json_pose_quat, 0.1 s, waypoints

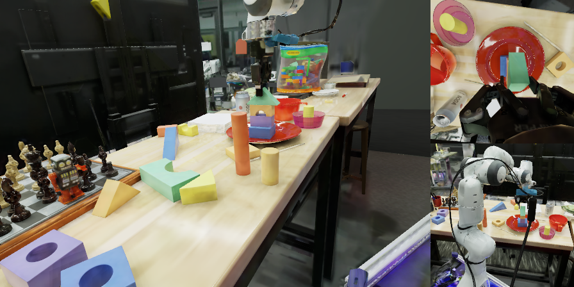R 563 28 156, 1 0 -100, -50 86 -1, 57. Camera -72 596 275, 82 -48 -32, -52 -85 -8
{"arm": {"position": [0.563, 0.028, 0.156], "rotation": [0.003, -0.260, 0.966, -0.002], "gripper": 0.057}}

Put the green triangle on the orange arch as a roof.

{"arm": {"position": [0.563, 0.028, 0.229], "rotation": [-0.001, -0.263, 0.965, 0.000], "gripper": 0.088}}
